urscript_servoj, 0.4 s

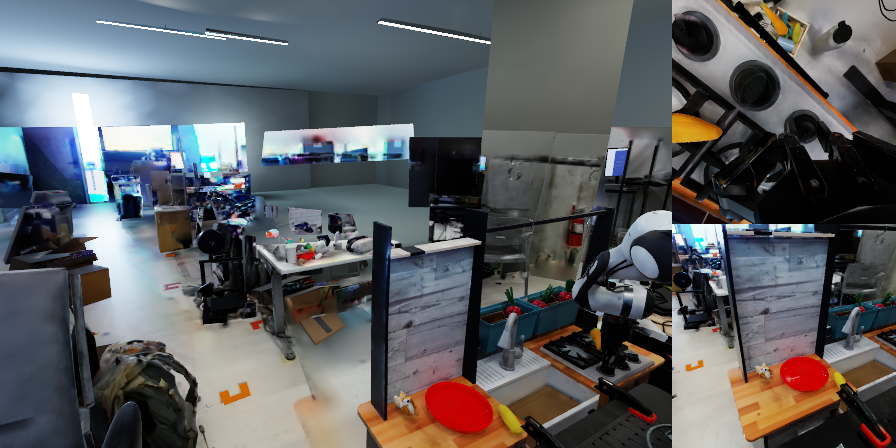R joints -26 78 -23 -68 35 139 -103, 508 -481 141, -2 1 -100, -69 72 2, 32. Camera 12 705 841, 89 -38 -23, -39 -92 0
servoj([-0.4605, 1.3643, -0.3959, -1.1884, 0.6033, 2.4270, -1.7963])
rq_move(162)

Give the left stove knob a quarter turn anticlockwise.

servoj([-0.4637, 1.3588, -0.3729, -1.2116, 0.5941, 2.4759, -1.8330])
rq_move(103)
